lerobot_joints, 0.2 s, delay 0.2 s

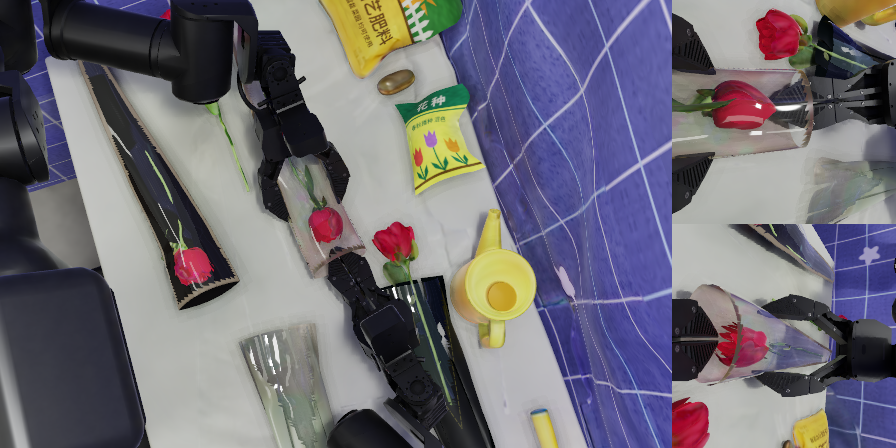R joints -9 -19 27 -100 5 14 77, 334 78 31, -19 87 -46, 98 21 0, 3. L joints 6 53 -9 -125 2 32 -70, 320 166 29, 4 -62 -79, -100 -7 0, 73. Camera 281 -66 1106, 6 18 -98, 95 -31 0
{"right_j1.pos": -9.0, "right_j2.pos": -18.7, "right_j3.pos": 27.4, "right_j4.pos": -100.4, "right_j5.pos": 5.2, "right_j6.pos": 14.5, "right_j7.pos": 76.7, "right_grip.pos": 2, "left_j1.pos": 6.1, "left_j2.pos": 53.4, "left_j3.pos": -8.9, "left_j4.pos": -124.9, "left_j5.pos": 1.5, "left_j6.pos": 32.0, "left_j7.pos": -70.1, "left_grip.pos": 68}

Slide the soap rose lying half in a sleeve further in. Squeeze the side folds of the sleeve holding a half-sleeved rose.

{"right_j1.pos": -6.7, "right_j2.pos": -23.0, "right_j3.pos": 22.9, "right_j4.pos": -104.2, "right_j5.pos": 3.4, "right_j6.pos": 14.6, "right_j7.pos": 79.0, "right_grip.pos": 3, "left_j1.pos": 5.8, "left_j2.pos": 54.0, "left_j3.pos": -7.5, "left_j4.pos": -127.2, "left_j5.pos": 2.4, "left_j6.pos": 34.4, "left_j7.pos": -71.1, "left_grip.pos": 100}
